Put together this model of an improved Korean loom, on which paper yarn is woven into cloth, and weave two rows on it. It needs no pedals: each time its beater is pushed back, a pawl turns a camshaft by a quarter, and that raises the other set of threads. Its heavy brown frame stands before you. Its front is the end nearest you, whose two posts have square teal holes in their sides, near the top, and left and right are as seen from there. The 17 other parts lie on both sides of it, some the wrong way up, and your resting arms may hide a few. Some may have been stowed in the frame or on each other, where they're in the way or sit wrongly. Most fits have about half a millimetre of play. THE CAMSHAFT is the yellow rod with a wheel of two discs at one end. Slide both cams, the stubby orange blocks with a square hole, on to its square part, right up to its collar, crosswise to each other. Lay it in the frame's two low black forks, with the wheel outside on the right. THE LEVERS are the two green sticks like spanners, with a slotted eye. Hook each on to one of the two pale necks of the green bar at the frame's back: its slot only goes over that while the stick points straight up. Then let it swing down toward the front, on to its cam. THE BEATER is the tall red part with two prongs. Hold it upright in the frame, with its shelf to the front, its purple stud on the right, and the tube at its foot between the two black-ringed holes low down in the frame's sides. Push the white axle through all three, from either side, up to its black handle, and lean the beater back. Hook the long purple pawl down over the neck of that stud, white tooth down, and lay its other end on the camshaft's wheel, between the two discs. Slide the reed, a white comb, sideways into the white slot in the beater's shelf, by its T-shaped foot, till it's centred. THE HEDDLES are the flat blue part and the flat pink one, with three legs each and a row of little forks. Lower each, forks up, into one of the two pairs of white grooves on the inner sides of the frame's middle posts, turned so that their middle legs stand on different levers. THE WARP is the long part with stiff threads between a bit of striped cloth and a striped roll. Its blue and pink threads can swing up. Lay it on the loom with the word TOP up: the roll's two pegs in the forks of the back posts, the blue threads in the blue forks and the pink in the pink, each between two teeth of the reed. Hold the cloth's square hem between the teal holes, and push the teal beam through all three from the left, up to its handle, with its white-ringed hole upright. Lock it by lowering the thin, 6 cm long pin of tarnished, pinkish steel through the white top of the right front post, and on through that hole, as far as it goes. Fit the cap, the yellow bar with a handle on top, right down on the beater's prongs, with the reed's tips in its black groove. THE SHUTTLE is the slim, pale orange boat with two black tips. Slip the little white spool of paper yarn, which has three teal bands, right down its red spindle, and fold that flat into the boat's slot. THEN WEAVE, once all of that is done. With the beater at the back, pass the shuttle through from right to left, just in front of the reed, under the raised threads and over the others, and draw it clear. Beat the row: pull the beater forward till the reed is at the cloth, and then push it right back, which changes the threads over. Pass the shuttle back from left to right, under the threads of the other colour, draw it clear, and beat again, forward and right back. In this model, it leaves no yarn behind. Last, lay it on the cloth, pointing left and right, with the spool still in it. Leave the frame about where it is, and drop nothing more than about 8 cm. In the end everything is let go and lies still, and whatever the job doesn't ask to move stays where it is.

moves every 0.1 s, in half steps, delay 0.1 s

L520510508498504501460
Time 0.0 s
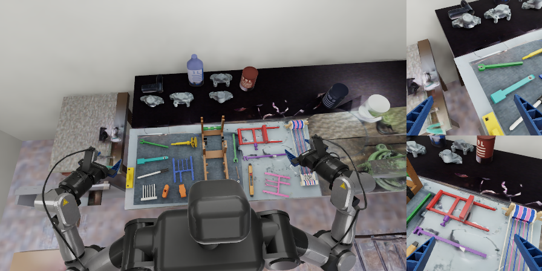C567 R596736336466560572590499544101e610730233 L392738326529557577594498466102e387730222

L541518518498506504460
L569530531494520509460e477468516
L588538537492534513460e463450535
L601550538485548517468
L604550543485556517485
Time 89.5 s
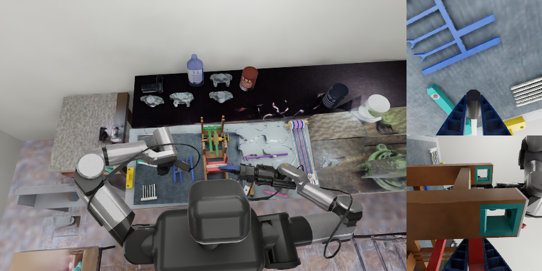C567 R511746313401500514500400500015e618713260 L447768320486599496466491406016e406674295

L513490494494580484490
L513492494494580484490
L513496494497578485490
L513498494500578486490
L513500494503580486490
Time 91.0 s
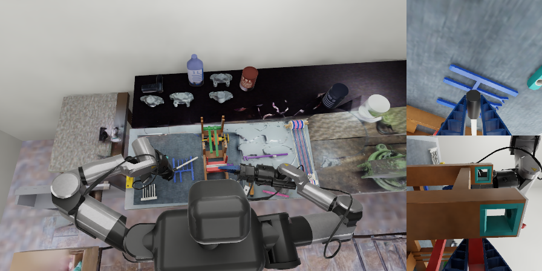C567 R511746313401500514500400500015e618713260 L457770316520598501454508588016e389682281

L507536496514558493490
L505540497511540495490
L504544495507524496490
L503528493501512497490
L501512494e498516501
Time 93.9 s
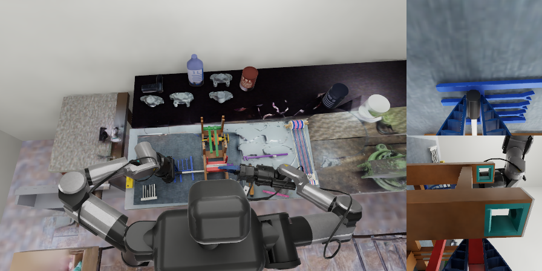C567 R511746314401500515500400500015e618714260 L462780317527596502493500600016e389690283

L511498502
L511498502
L510498501
L507498500
L506498501
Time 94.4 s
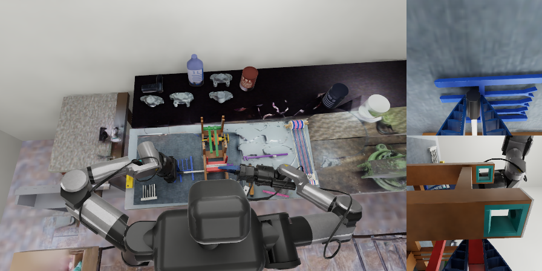C567 R511746313401500515500400500015e618714260 L464781317526597501493500600016e390691284

L503498501
L503498501
L503498501
L503498501
hold
L521498503
L541498504
L548498504
L547500505
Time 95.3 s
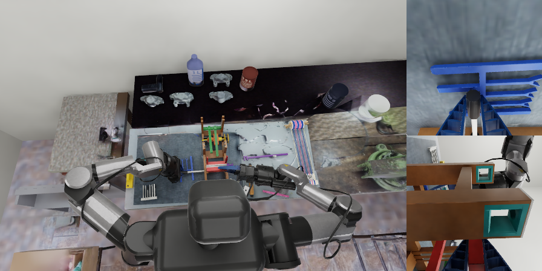C567 R511746313401500515500400500015e618714260 L470780317527596502493500600016e393692288

L547500505
L548500504
L545500503
L547500502
L544500504e533522524
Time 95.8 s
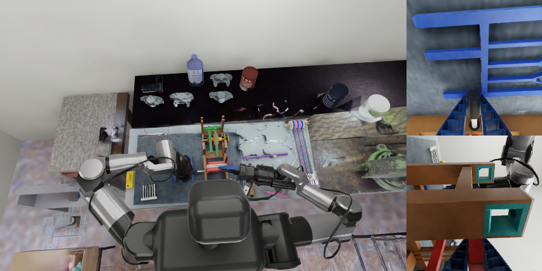C567 R511746314401500515500400500015e618714260 L481780318527596502493500600016e401694295

L541500504e532524522
L530500502
L518500502
L507500500
hold
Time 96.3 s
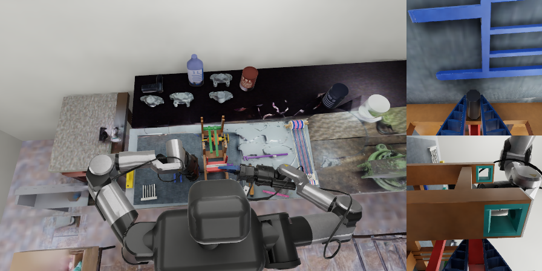C567 R511746314401500515500400500015e618714260 L489780318527596502493500600016e407698300

hold
hold
L500500500500498500514
L500500500500498500508
L500500500500500500506
hold
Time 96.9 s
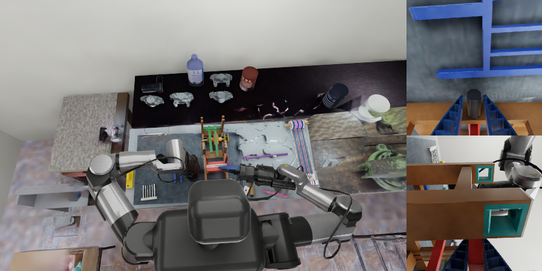C567 R511746314401500515500400500015e618714260 L489780318527596502492500600025e407698300

hold
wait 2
R501498509492500498490
R500496517484500498490
R498496523482500498490 L497490499
R498498526479500497490 L496480501
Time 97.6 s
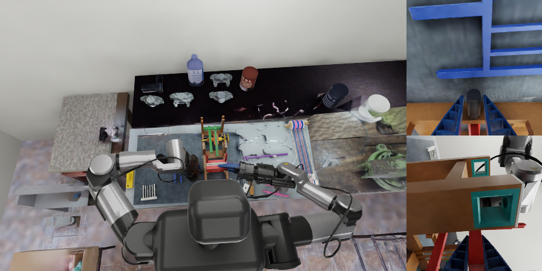C567 R511746316401502515499400507015e618713261 L490780318527596502492500600024e407697300

R500498524480498499490 L489464502
R501498519484498498490 L487456502
R499500510492500498490 L489472502
L497490502
hold
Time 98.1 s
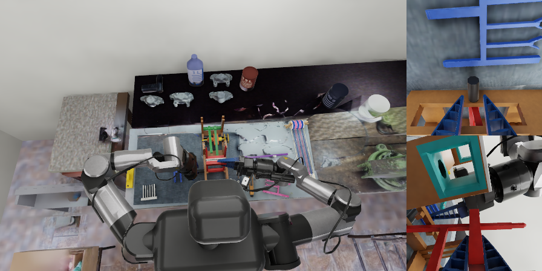C567 R511746320401505514498402521015e617711265 L488773318527596502492500600024e405693298

hold
R502500499500500500514 L485490503498488497500
R502500499500500500508 L471480507494474494500
R500500500500500500506 L465478509489452488500
R500500500 L467478508483438482500
R518498498 L467480505479432480500
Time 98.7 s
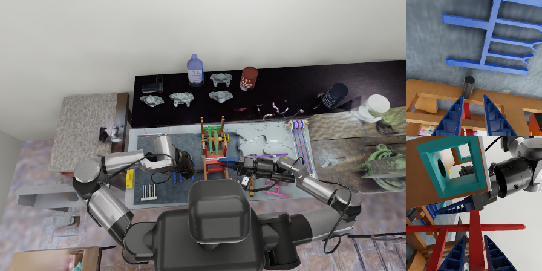C567 R511746320401505515498402521023e617710265 L483769320532595504467507594024e398691293

R533498495 L470480508477428480500
R554500495 L473482506473430477500e457508450
R568500493 L473482506472430476500e459510450
R572518507488504482500 L475484505469430475500
R569534521476506468500 L473486506467432476500
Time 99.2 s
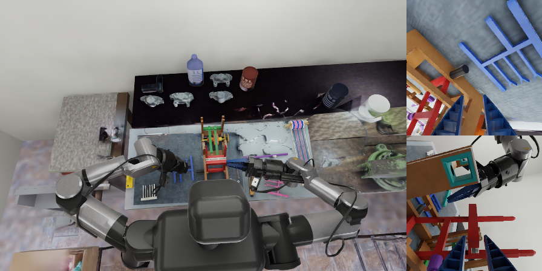C567 R522745319401506514497403523023e619703262 L476764322547588508422537551024e387691280

R564536527468512452500 L473486506464434476500
R561534526460516440500 L475484505462434475500
R555524521460518437500 L474484508459434475500
R541516518471516450500 L474484508458438473500
R527508515483514463500 L482494505476464485500e488504475
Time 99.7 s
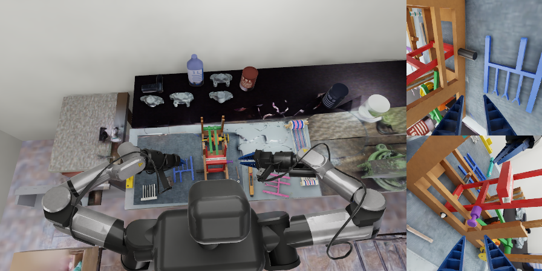C567 R537755324417554516463426557023e619682262 L470759323561578511424562483024e382688270

R522506514485514467500 L480494506474464486500e490506478
R521506513485514471500 L489494502479474487500
R519504511486514468500 L483492507474466483500
R521506513487514470500 L489494502479474487500
R519506514488516467500 L480492506473466485500
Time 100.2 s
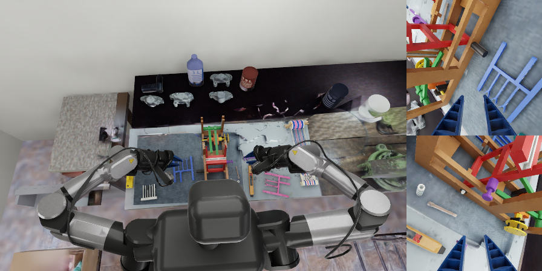C567 R545758327440579515454451574023e618678264 L467757324568572513442564449024e379688265

R516506513491516472500 L488492503479476487500
R521508517487522463500 L480492509470468484500
R539518519480534446500 L478486507454454475500
R538514528483538439500e457576608 L470486508447446471500
R533514528490536442500e442560611 L468484507444450470500
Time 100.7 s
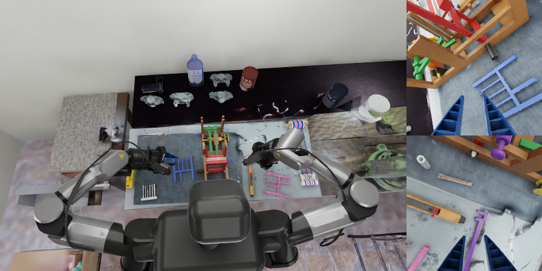C567 R555763330480597511463483591023e614686276 L463753325576563515476549416024e378686261

R537518526493536442500 L465482509444452470500
R542520523496532447500 L465482509452460475500
R553516529500530447500e418428575 L467484508456466477500
R548512528502518463500 L467484508467476483500
R538510525503510479500 L467486505478484488500
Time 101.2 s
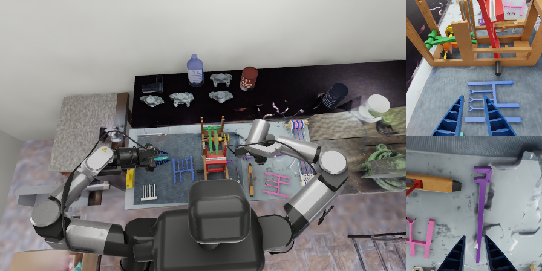C567 R566769335528596503489500599023e599685297 L456748328584551519517508402024e378685258

R522508512501506490500 L481492503489492495500
R507504503 L491502501
Le499510498
hold
hold
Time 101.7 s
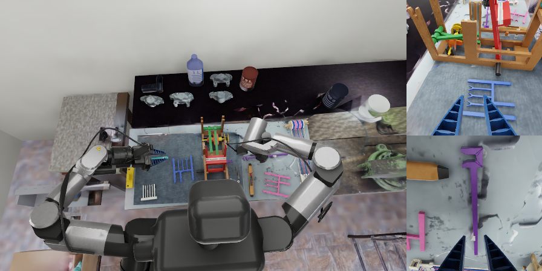C567 R570770337534594503492500600023e596684300 L452746328584550520522501403024e377685256

hold
hold
hold
hold
hold
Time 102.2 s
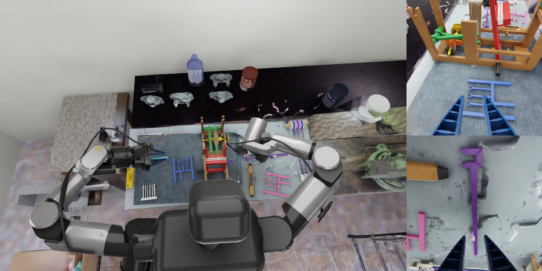C567 R570770337535594503492500600023e596684300 L452746328584550520523500403024e377686256

hold
R503516501
R507534503501498502500
R510544501
R513546498e495498503
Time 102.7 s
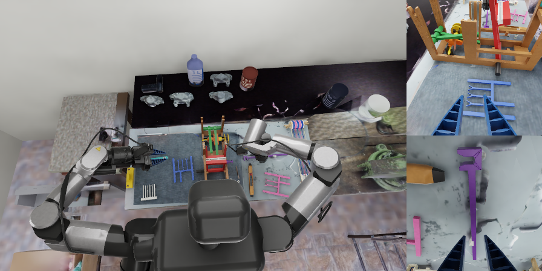C567 R571774338534594504491499600023e596685300 L452747328584550520523500403024e377686256

R513540501e492492506
R514530503
R507520503
R504514499
R500506500
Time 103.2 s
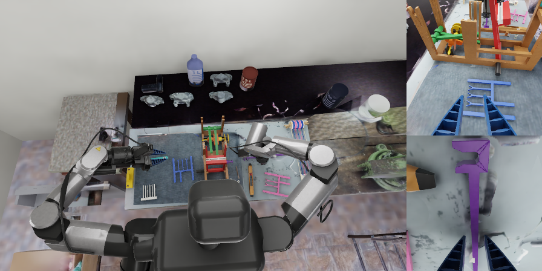C567 R573782338534594503491500600023e595686301 L452747328584550520523500403024e377686256

hold
hold
hold
R500502500500500500477
R500502500500500500477
R500500500500500500489
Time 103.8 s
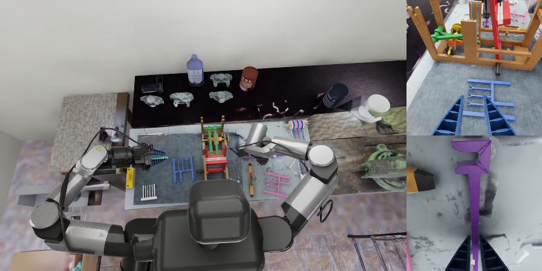C567 R573782338534594503491500600011e595686301 L452747328584550520523500403024e377686256

R500500500500500500493
R500500500500500500493
R500500500500500500493
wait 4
R500474500
R498448501
R480420509506486520493
R461406514508474538493
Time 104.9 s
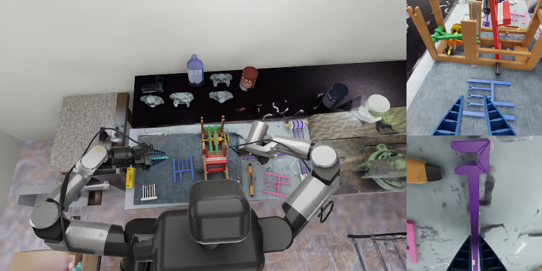C567 R572776337532595504489500599008e597683298 L452747328584550520523500403024e377686256

R447414519514464553493
R435432522521456563493
R436452516526456564493
R438464515528456563493
R441476513531458561493
